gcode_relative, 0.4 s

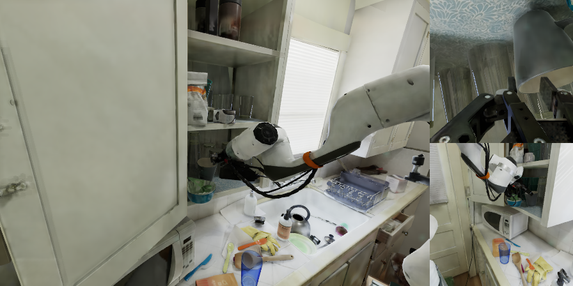R 686 11 657, 76 -32 -57, 51 84 20, 34. Camera 225 563 943, 64 -72 -26, -74 -67 5

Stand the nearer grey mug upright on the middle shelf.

G91 G1 X26.5 Y-17.0 Z-11.2 A-3.2 B-0.5 C-2.1 S33.6
